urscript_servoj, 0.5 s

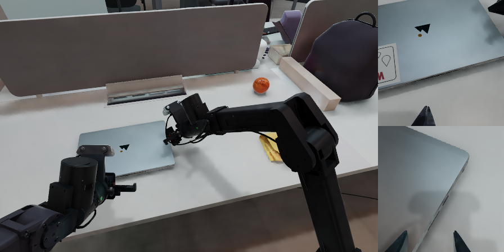R joints 24 125 89 -8 -8 -2, 521 -44 48, 58 43 -70, 52 -85 -9, 42. L joints -32 68 38 -6 -15 -9, 327 155 126, 77 -19 -61, -25 -97 -1, 0. Camera -31 31 605, 71 -17 -68, -24 -97 0
servoj([0.4251, 2.1830, 1.5614, -0.1350, -0.1478, -0.0336]) # right
rq_move(134) # right
servoj([-0.5504, 1.1941, 0.6664, -0.1085, -0.2573, -0.1554]) # left
rq_move(255) # left

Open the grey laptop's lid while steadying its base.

servoj([0.4027, 2.0379, 1.2749, -0.0012, -0.2594, -0.2630]) # right
rq_move(236) # right
